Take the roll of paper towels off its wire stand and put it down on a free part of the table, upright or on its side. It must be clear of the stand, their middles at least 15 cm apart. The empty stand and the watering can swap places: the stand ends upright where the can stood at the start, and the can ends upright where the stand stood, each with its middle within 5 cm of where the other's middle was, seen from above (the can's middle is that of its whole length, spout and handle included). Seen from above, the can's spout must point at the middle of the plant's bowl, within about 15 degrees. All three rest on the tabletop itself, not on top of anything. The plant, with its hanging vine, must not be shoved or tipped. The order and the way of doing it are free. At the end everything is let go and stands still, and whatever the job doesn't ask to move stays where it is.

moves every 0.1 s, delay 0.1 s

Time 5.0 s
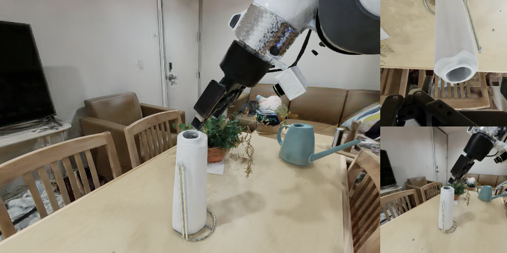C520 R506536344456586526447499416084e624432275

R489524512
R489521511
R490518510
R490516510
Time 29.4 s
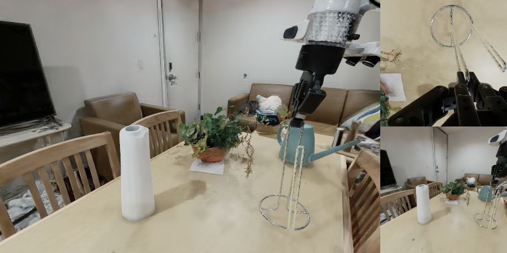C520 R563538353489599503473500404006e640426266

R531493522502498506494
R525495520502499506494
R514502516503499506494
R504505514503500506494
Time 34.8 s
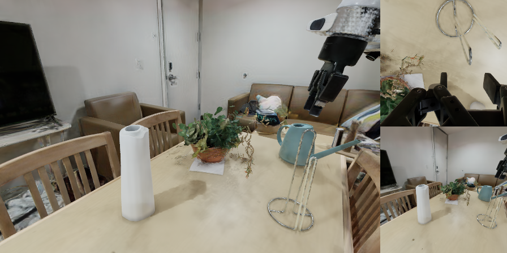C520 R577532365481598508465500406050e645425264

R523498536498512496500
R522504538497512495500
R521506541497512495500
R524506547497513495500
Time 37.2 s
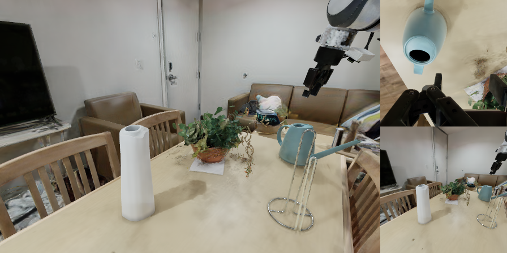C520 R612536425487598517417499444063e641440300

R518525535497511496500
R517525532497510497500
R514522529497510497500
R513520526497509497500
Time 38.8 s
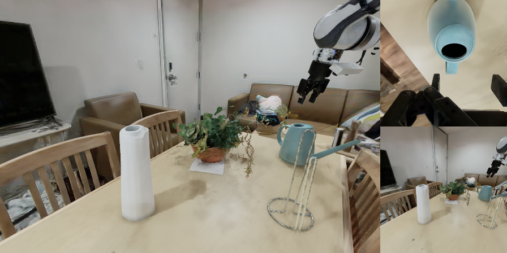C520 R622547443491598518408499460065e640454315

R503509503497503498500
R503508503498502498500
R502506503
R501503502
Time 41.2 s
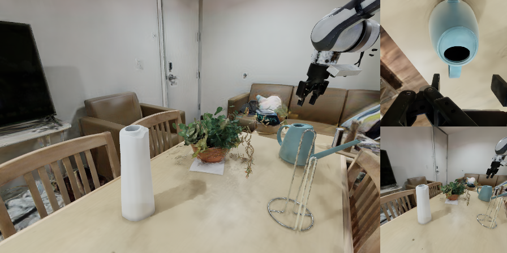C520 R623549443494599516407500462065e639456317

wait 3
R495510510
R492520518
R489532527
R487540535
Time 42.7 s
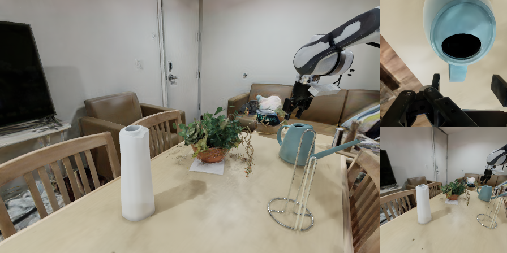C520 R617569454495599516408501462065e636476328

R498525514
R498523512
R498519511
R499517511
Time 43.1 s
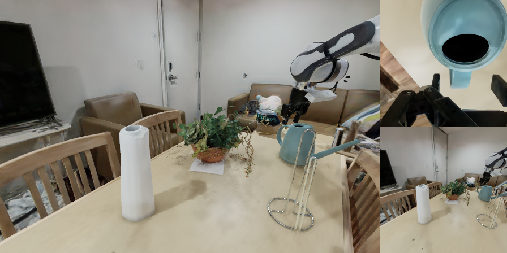C520 R617575456495599516408501462065e636482330

R499515511
R499515510
R499515510
R498513509
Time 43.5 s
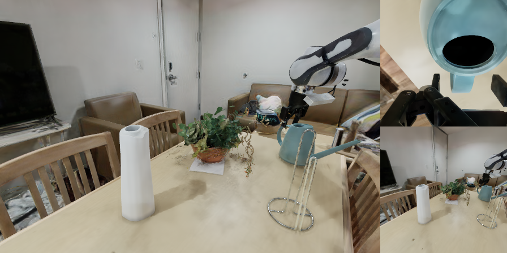C520 R617579456495599515408501462065e636485331

R498513509
R499513509
R499511509
R499510509
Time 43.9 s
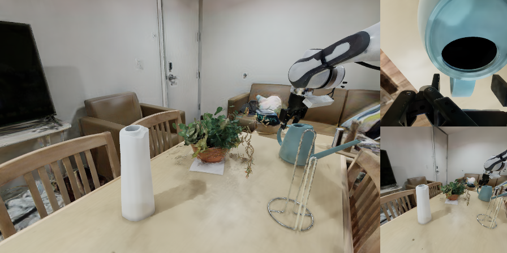C520 R616581457495599515408501462065e636487331

R499508509501501502460
R499506508501501502460
R500506508501501501460
R500506507501501501460
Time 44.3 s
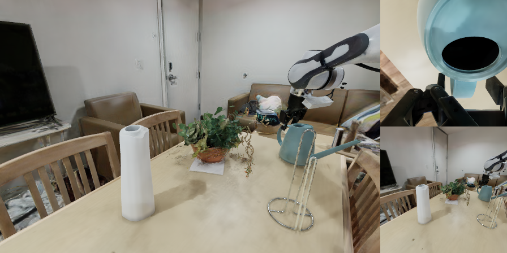C520 R616581457495599515408501462049e636488331

R500505507501500501460
R500503506501500501464
R499500504500500501473
R499500501500500500473
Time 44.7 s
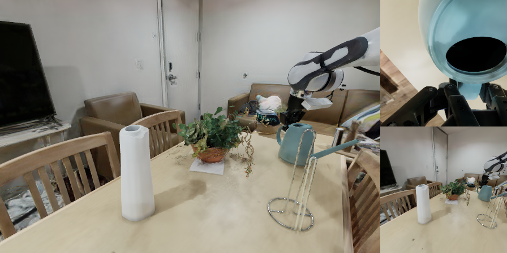C520 R616583459494598516407500462027e637490332

R499500499499500500473
R499500498
R499500497
R499500497
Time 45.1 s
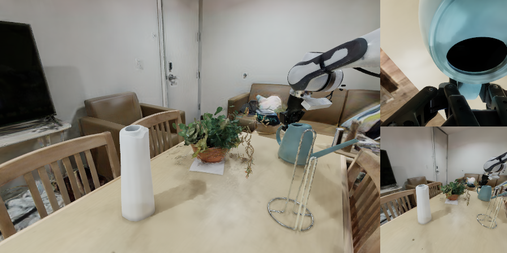C520 R616583459493598517407500462027e637492332

R500500497
R500500497
R500500498
R500500498
R500500498
hold
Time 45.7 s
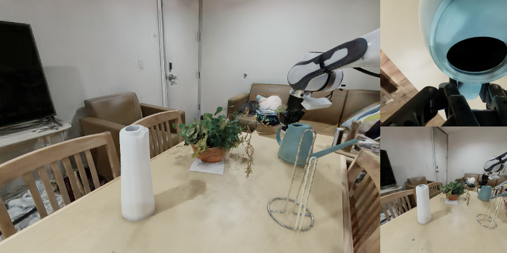C520 R616583459493598516407500463027e637492332

hold
R500485497
R501469495
R501447492
R502426490
R503419487
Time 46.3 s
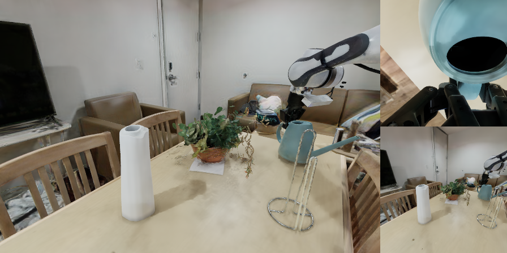C520 R616577459493599516407500462027e637489332

R503421484
R503445484
R502468487
R502487490
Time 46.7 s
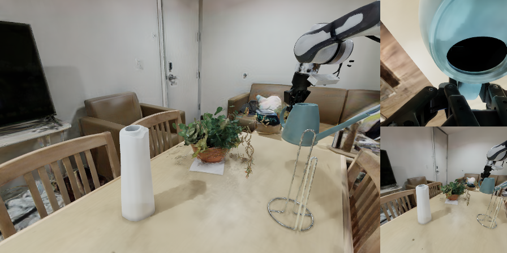C520 R616557457493598516407499462027e638478329

R502496492
R502496495
R501493497
R501490499
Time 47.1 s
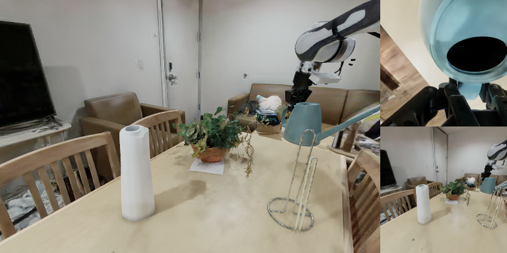C520 R617558455493599514407499462026e638475328

R501492499
R501495499
hold
R502502501
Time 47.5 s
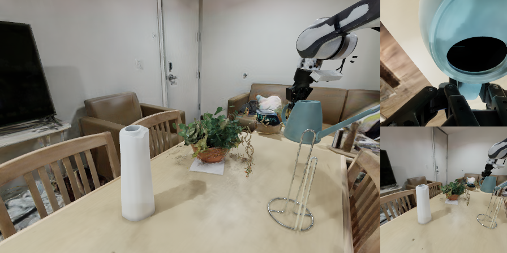C520 R616555455493599515407499462026e638473327

R501503502
R501502502
R500501502
R500501502
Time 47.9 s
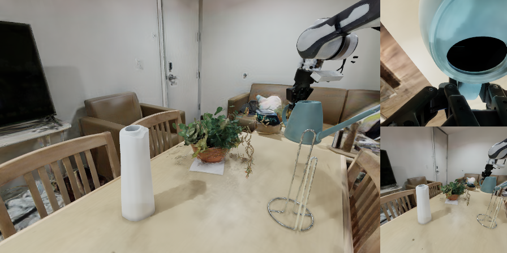C520 R617555455493599515407500463026e638472326

R500501502
R500501502
R500501502
R500501502
R499501502
R499501502
R499501502
R499501502
R499500502
R499500502
R499499502
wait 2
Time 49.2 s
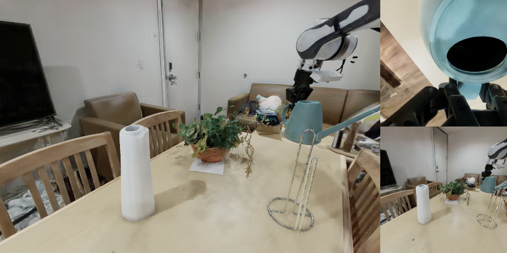C520 R617555455494599516407500462026e638473327

hold
hold
hold
R501484496500496500490
R501468493500492500490
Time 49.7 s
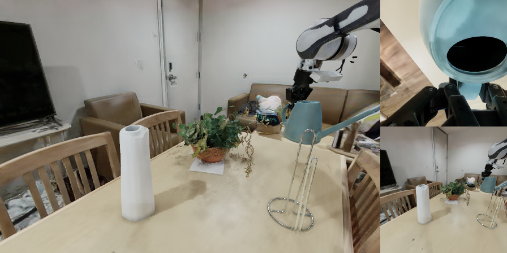C520 R617555456494598516407500462026e638472327

R502446487500487500490
R502428480499483500490
R501417473498480500490
R499414469498478500490
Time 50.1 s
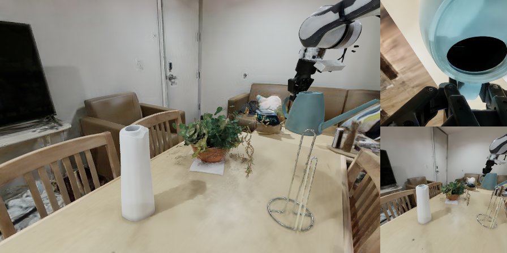C520 R616539454492598517412501453026e638467324

R494417464498476500490
R489423461498474500490
R481432455498472500490
R475438451498470500490
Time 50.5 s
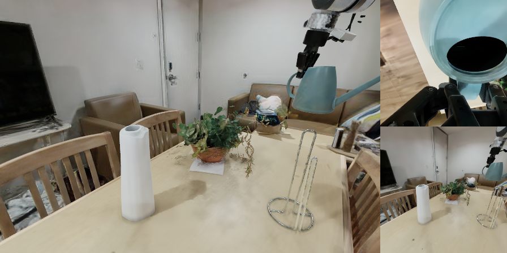C520 R614517447490598515422501437026e640458319

R471455450499472500490
R471469451499474500490
R472481451499476499490
R481491460498481499490
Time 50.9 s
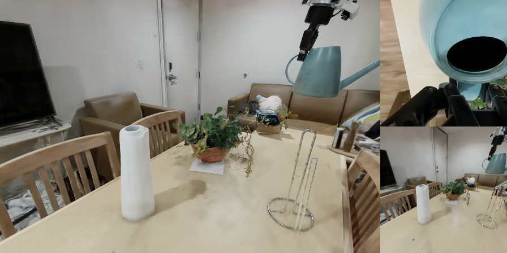C520 R604502437485598512439500421026e639451312

R480497460498483498490
R477499458499484498490
R472500455499483499490
R476499460500485499490
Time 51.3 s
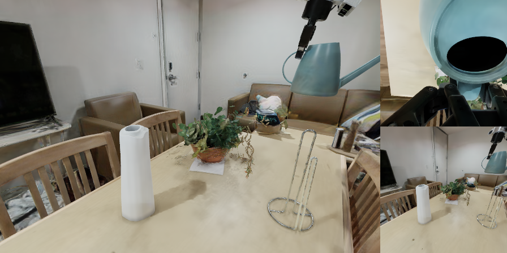C520 R595501427484598507452499412026e639445307

R475499460501485499490
R475499460502485499490
R472500457502485499490
R477500463502487499490
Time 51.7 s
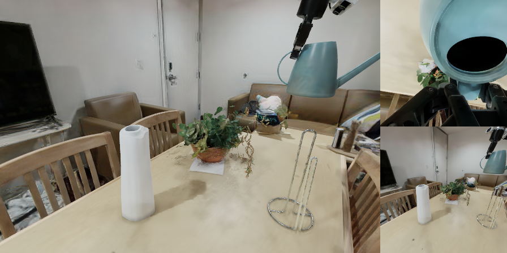C520 R586501418483598505462498408026e637441302

R476499462502486499490
R475499461502486499490
R472500459502485499490
R478500464502487499490
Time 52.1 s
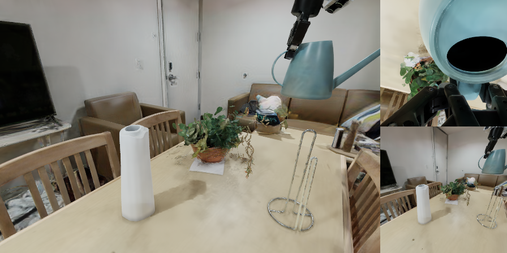C520 R578501409483598503471498404026e636438297

R477500464503486499490
R476500463503485500490
R473500460503484500490
R478499465503487500490
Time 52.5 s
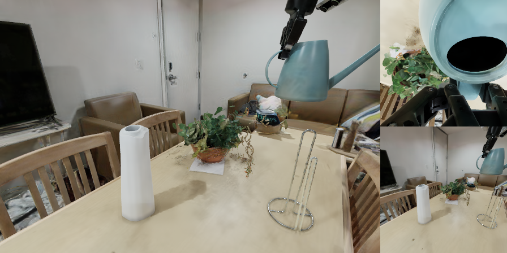C520 R570501401483598501480498402026e635436293

R476499464502487500490
R475499462502486500490
R472500460502485500490
R477500465502487500490
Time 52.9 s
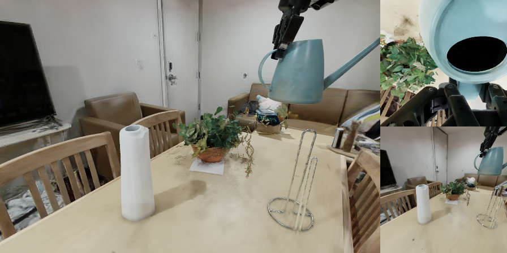C520 R562501393483598499490498401026e634435290

R476499465503486500490
R475499464503486500490
R472499461503485500490
R477499467503487500490
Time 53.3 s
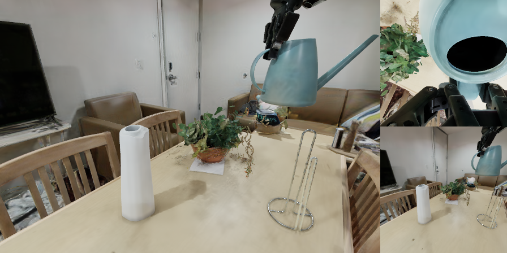C520 R551501382483598497502498400026e633434287

R477500466503486500490
R476500466503486500490
R473500463503485500490
R478500468503487500490
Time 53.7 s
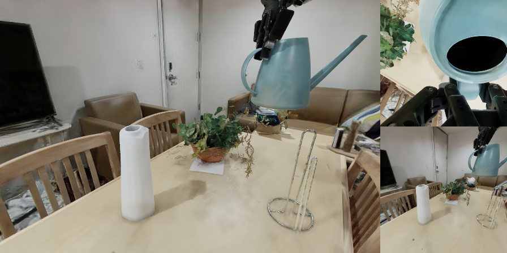C520 R544501375483598496511497401026e632433285

R477499467503486500490
R477499466503485500490
R474499464503484500490
R479500469503487500490
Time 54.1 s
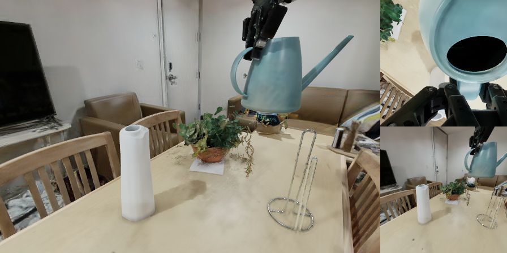C520 R535501366483598494521498402026e630433284

R477500468503487500490
R476500467502486500490
R472501465502484500490
R476501471502486500490
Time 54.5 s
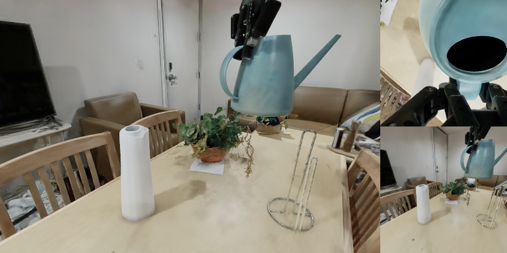C520 R527500357483598493530498405026e628433282

R474501470502486500490
R472501470502485500490
R468500468502484500490
R472499474502486500490
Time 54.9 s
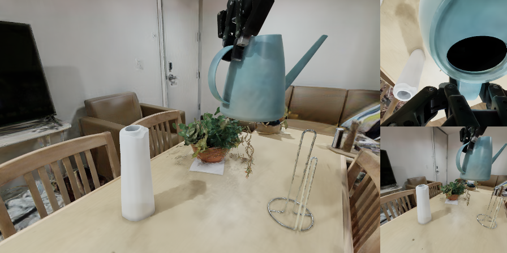C520 R519501348484598492540499408026e626433281

R471502473501484500490
R471504472501482500490
R468506469501480500490
R475505475501483500490
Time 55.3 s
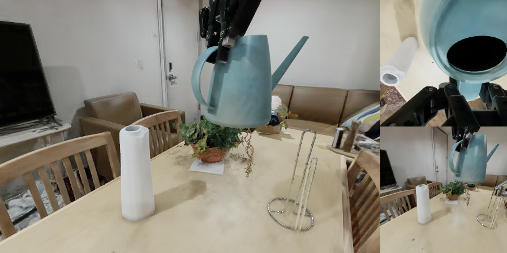C520 R510502339485598491551500414026e622435282

R475511475500482499490
R476517476500480499490
R474522474500478500490
R474530474500478500490
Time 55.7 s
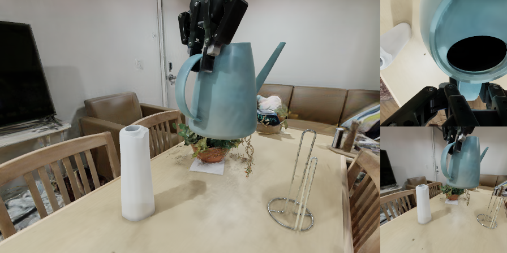C520 R502507331487599488565499424026e617438284

R476535476501478501490
R476538480501478501490
R481529485501482502490
R484531488501483502490
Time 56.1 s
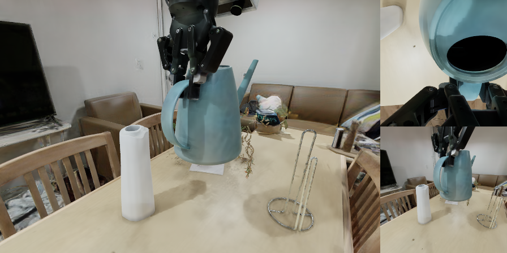C520 R497517325491599486575498434026e612442286

R486533490501483502490
R486538490501482502490
R488532490501485502490
R490535490501485503490
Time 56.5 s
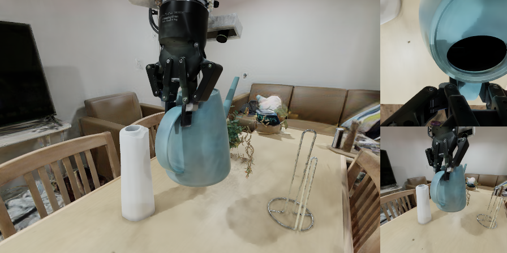C520 R493529323493598484584497446026e608446289

R492537491501485503490
R493542491502484502490
R495534491502486502490
R495536491501487502490
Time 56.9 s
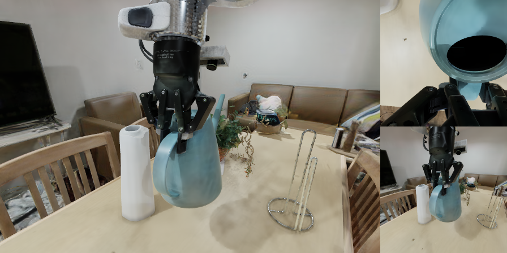C520 R492542322494598484589498454026e605450291

R496538492501486502490
R497542493501485502490
R498534494501487502490
R498536494501489503490
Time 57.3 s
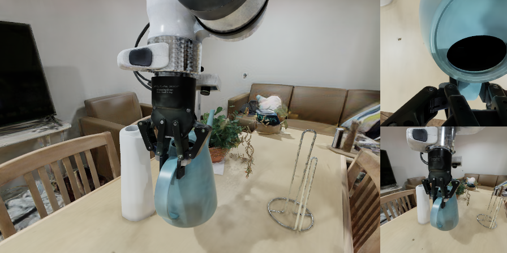C520 R491552321496598483592497462026e603454293

R498537494501489503490
R499541495501489503490
R499534495501490502490
R499532496501492502490
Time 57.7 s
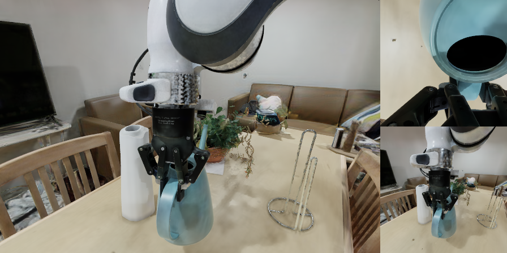C520 R491564321496598483595498468026e600459296

R499527496501494502490
R499524497502495502490
R499520497502495502490
R499513496502495502490
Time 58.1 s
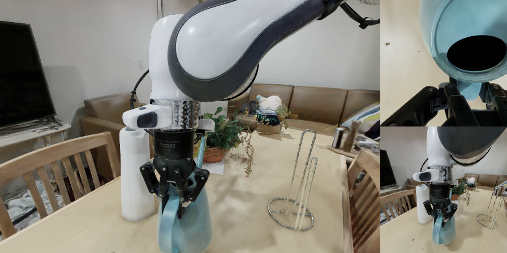C520 R491574321497598482595498470026e598463298

R499510496502495502490
R499507496502495502490
R499507496502495502490
R499507496501495502490
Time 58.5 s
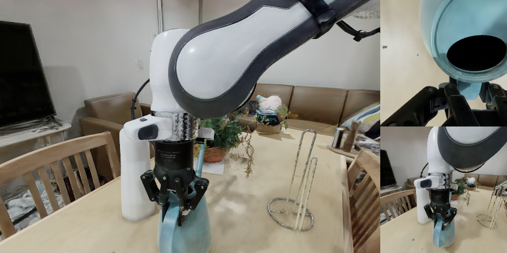C520 R491578321497598482595498470026e597465299

R499507496501496502490
R499507496501496502490
R499507497502496502490
R499504497502495502490
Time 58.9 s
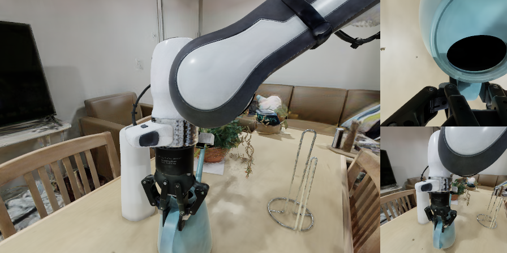C520 R491581321497598482595498470026e597466299

R499501496502495502490
R499501496501496502490
R499501496501496502490
R499501496501496502490
R499501496501496502490
